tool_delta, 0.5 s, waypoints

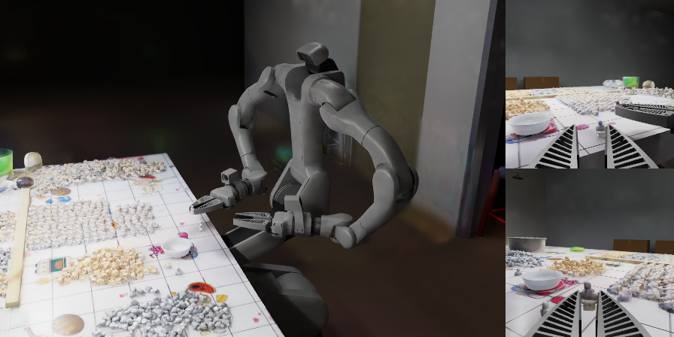R -200 757 1656, -67 2 -74, -74 -2 67, 19. L -46 746 1557, -99 -2 15, 15 0 99, 32. Base. Camera 805, 0 34 94, 100 0 0

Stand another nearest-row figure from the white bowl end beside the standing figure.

R474492497499504503499 L500500500500500500501 B500500500
